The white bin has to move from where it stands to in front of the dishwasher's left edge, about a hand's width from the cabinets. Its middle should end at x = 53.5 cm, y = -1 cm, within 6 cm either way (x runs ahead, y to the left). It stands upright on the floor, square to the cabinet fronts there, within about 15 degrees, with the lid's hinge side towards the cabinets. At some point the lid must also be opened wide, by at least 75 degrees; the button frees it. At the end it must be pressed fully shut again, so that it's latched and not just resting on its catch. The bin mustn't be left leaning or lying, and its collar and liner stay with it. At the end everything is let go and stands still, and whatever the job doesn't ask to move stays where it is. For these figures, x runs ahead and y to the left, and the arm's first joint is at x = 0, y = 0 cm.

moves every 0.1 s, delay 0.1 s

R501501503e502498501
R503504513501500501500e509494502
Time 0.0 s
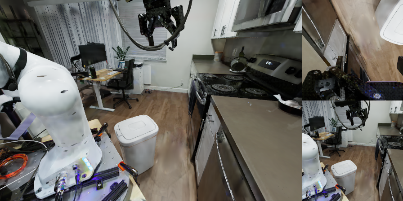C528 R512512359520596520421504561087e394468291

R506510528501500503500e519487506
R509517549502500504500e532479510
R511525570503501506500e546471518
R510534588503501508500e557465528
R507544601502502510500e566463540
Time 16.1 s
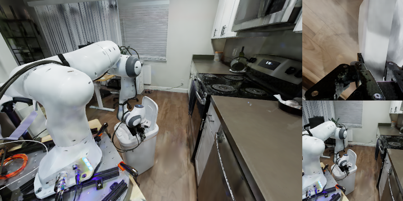C528 R479700431500600500448501586027e461533402

R497499503500501500473
R497499503
R497499503
R497499503
R497499503
R503493502
R509487501500503500490
R520482498500505500490
R531477496500508500490
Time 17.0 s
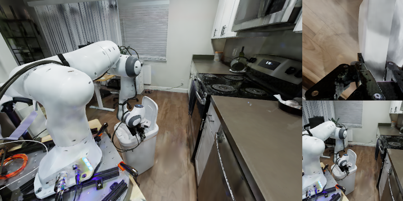C528 R479700432500600499449501586027e462533402

R545477491501512500490
R556478486500516500490
R557480484500516500490
R559481482500518500490
R558482481501520500490
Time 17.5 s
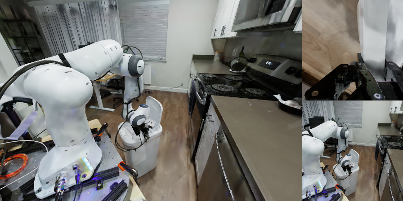C528 R491698429500600499460501592027e468532399

R554484482501520500490
R553484478501521500490
R553485475501522499490
R548486476501520499490
R547486471501521499490
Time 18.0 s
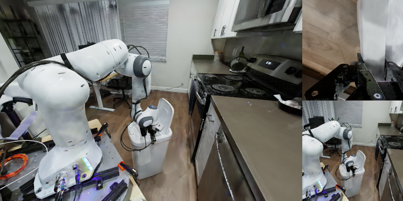C528 R506697421499600499481501598027e476531394

R546487467501522499490
R541487468501520499490
R539487463501520499490
R536488458501521499490
R533488457500520499490
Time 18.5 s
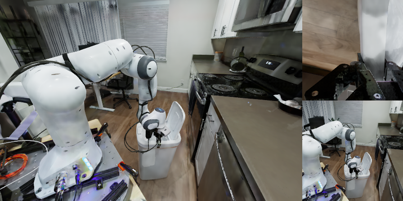C528 R517697412499600499502501600027e484531388

R528488450500520499490
R523488445500520499490
R518488441500519499490
R512491438500516499490
R508493437500513499490
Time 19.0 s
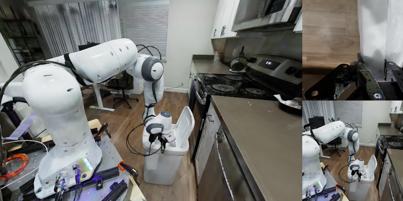C528 R524697397499600499522501598027e491531380

R504494440500511499490
R502494452500507499490
R500495459500504499490
R499497465
R499498469
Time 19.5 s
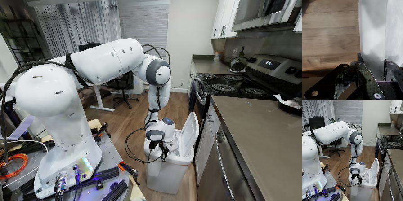C528 R525698384499600499530501595027e498531372

R499499471
R500499471
R501500472
R502500472
R502500473
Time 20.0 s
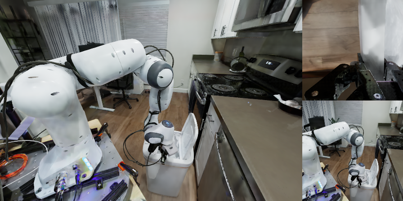C528 R523699379498600500529501596027e500532369

R502501472
R502502473
R503501475
R503501477
R504500479
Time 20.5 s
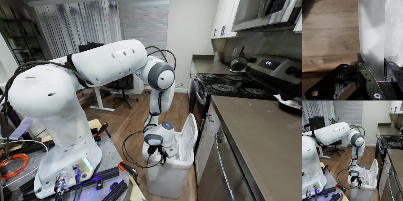C528 R523700377498600500529501596027e502532366

R504500480
R504500480
R504500480
R504500482
R503500486
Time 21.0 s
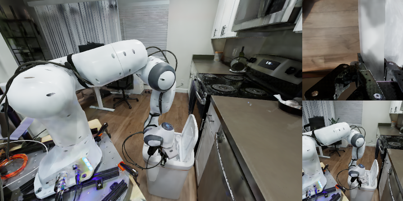C528 R523700374499600500530501595027e502532365

R501500493
hold
R498500502
R498500502
R498500502
R498500502
R498500502
R498500502
R498500502
R498500502
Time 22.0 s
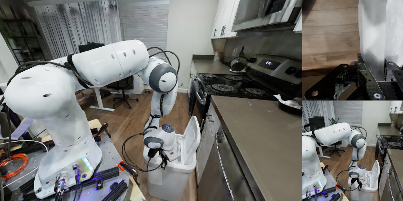C528 R524700371500600500531500595027e504532362

R498500502
R498500502500500500540
R498499502500500500540
R498498502500500500540
R500497503501500500540
R502474504501500500540
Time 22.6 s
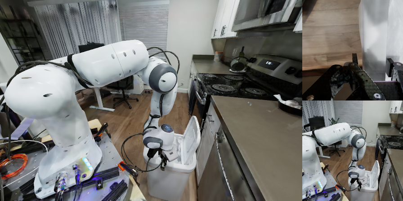C528 R523700371500600499531501595053e503530362

R504451504501500500533
R505430507501501500525
R505415509501501501515
R504408511501501502506
R498430508500501503500
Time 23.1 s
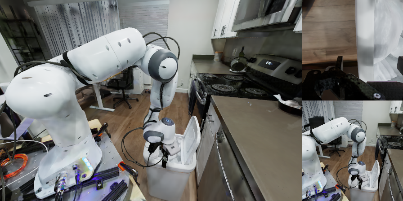C528 R526683373503600500529499596087e501517363

R498430507500501503500
R501430507499501503500
R505425509499501503500
R511419514500500503500
R514416518501500503500
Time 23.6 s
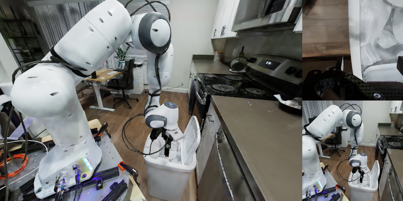C528 R530660376503600499526500596086e491495364

R519417520501500503500
R523420521501500503500
R530426521
R536432522500500503500
R541445520
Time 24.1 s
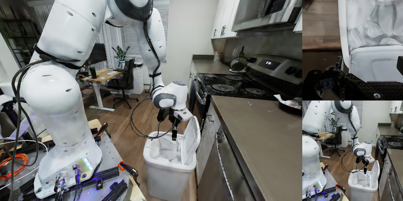C528 R538636383502600500524500597086e478478365

R544457518500500502500
R544466516
R532479511
R535484511499499502500
R540487511
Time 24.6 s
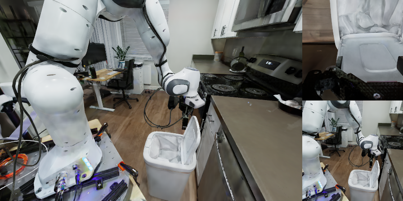C528 R552622388502600501523499597086e474474363

R548488512
R540492509
R544497507
R547500506
R552501507
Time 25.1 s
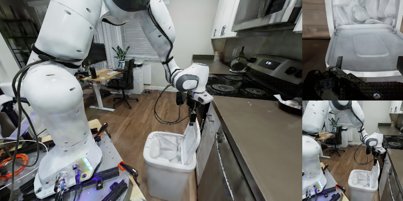C528 R564618392502600501523499597086e478478364

R545501505
R541503504
R536504504
R533504504
R530503503
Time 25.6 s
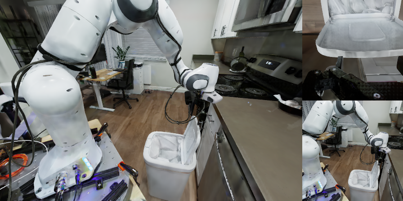C528 R576619393502600500523499597086e483484366

R527503502
R524502502
R521501502
R519500502
R518500502
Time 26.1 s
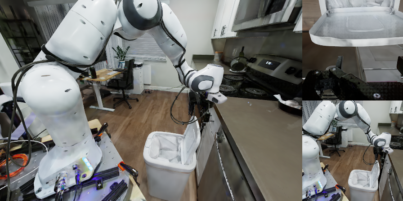C528 R582620394502600500524500597086e486488366

R518500501
R515500501
R512499501
R510499501
R508498501
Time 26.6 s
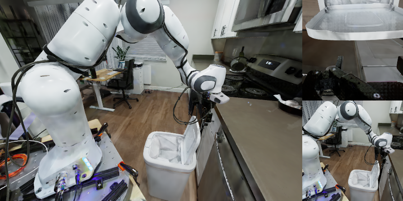C528 R585621394502600500524500597086e488491367

R507498500
R507498500
R507498500
R505499500
R502500501
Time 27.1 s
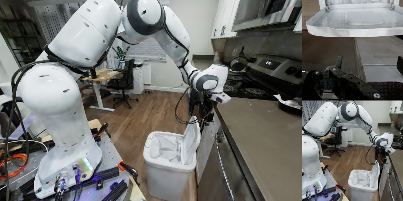C528 R586620394500600499523501597086e489492366

R500501502
R499501502
R498500501
hold
hold
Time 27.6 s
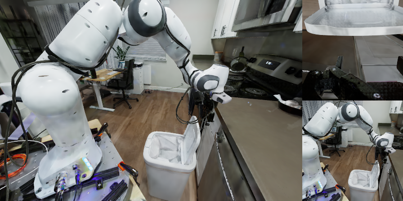C528 R587620394500600499523501597086e490493366

hold
R499510500
R498522501500499500500
R496532503
R496539504
R494539506
R492538508501499497500
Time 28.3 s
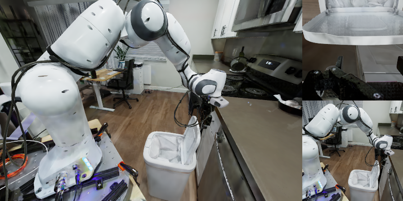C528 R584630394498600498521502598086e491496367

R486531510502499497500
R479525510502500497500
R468513510502500498500
R458503510
R449495511
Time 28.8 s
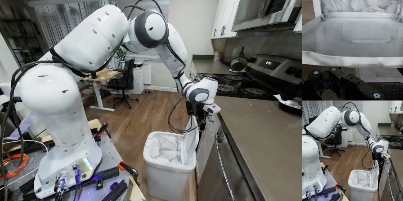C528 R578638398499600498519502598086e491499370

R453495508
R448497508
R446499506501503499500
R442499506501503499500
R453496503501504499500
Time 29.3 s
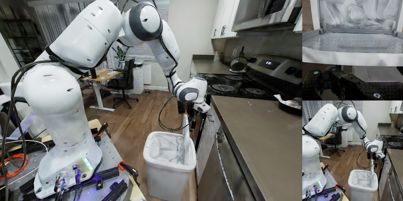C528 R564640402499600499517502599086e486494373

R453497503501504499500
R452499503501504498500
R448502504501504498500
R457500502501504498500
R457504502501504498500
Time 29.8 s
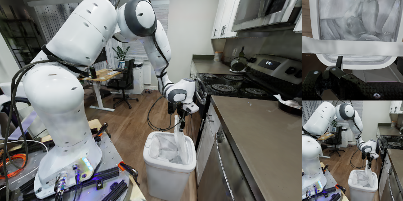C528 R549643405498600499517502599086e481491375

R457506502501504498500
R454510502501504498500
R463506500501504498500
R464510500501504498500
R465515500501504498500
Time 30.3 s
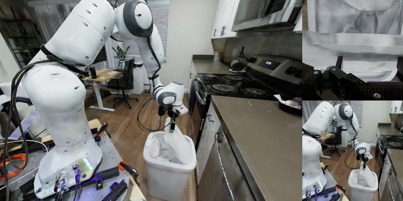C528 R537648408498600499517501599086e478490378

R462521500500504498500
R471518498500504497500
R472523498499504497500
R473528498499504497500
R471533499500504497500
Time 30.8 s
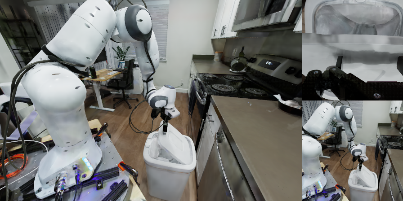C528 R524655411497600500517500599086e477494381

R478526497500504497500
R480530496499504497500
R482533496499504497500
R482538498500504496500
R488531499500504496500
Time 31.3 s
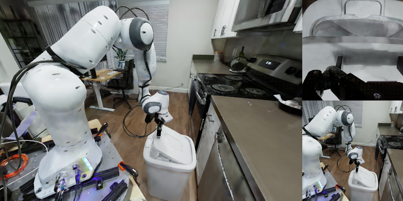C528 R514667411497600500517501599086e478502385

R490536499500504496500
R493538499500504497500
R494540499500504497500
R496536499500504497500
R499533498500504496500
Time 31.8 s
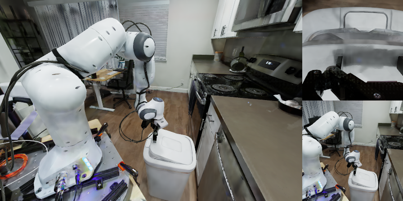C528 R508679412497600500517501599086e480512388

R502529498500504496500
R504524497500504496500
R505521497500504497500
R505517497500504497500
R505514497500504497500
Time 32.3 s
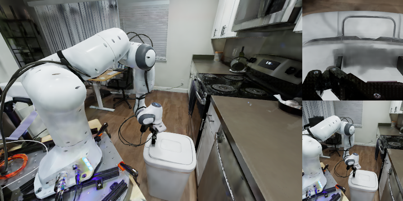C528 R507688413497600500517501599086e481520389

R504513496500504496500
R504512496500504496500
R504512495500504496500
R504511495500504497500
R504508495500504497500
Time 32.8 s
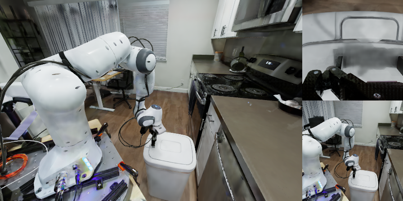C528 R507691413498600500517500598086e481524390

R504507495500504497500
R504507494500504497500
R504507494500503497500
R504507493499503497500
R504507493499503497500
R504507493499503497500
R503507494499502498500
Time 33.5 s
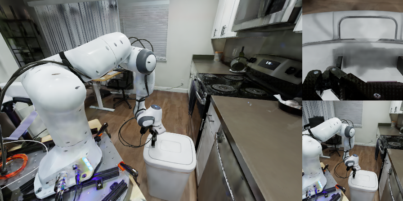C528 R507691414498600501519500598086e481523390

R503507494
R503507494
R503507494
R503507494
R503507494
R501485494
R499463495
R496441495
R493421495
R491429493
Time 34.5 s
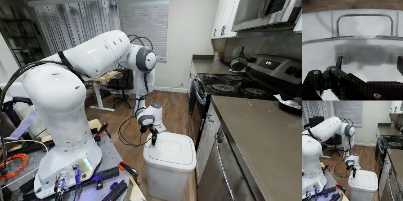C528 R508686414499600501521499598086e480520389

R488423490
R485421487497500501500
R484415485497500501500
R484430486497501501500
R482426486497501502500
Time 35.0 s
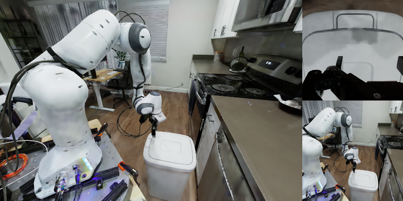C528 R508662417502600502519498598086e473499387

R483445485497501502500
R486461485498501502500
R487474486
R489483485498502502500
R491487487498502502500
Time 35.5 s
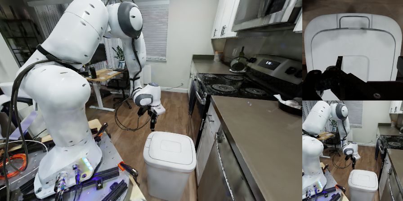C528 R506652416501600502519498598086e467488385

R492487489
R493487492
R495488496
R496492499
R498497500
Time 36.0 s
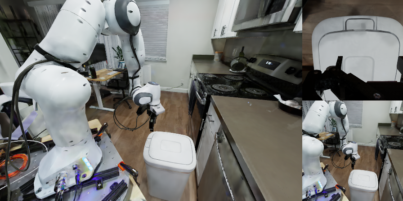C528 R504649413500600500521500598086e465485384

R500501500
R502503500
R502504500
R502504501
R502504501
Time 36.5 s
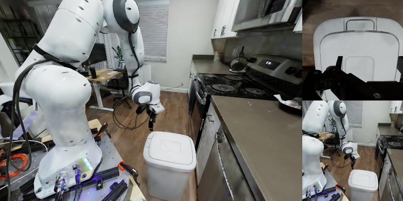C528 R503648413500600500521500598086e464484383

R502504501
R502504501
R502504501
R502504501
R502503502
R503502503
R503501503
R502501502
hold
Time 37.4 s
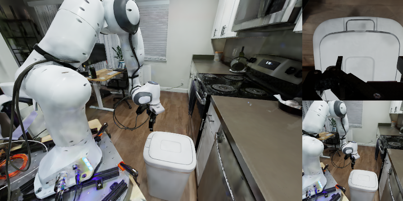C528 R504649413500600500521500598086e464485383

hold
hold
hold
hold
hold
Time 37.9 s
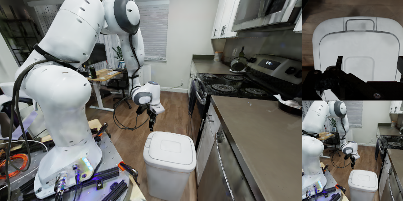C528 R504649413500600500521500598086e465485384

hold
hold
hold
hold
hold
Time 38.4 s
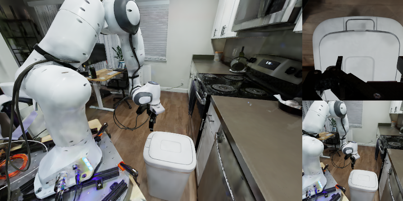C528 R504649413500600500521500598086e465485383

hold
hold
hold
hold
hold
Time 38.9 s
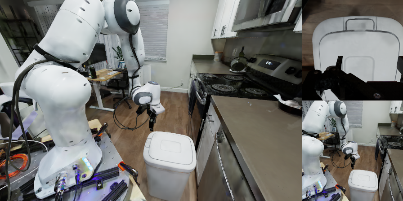C528 R504649413500600500521500598086e465485383

done
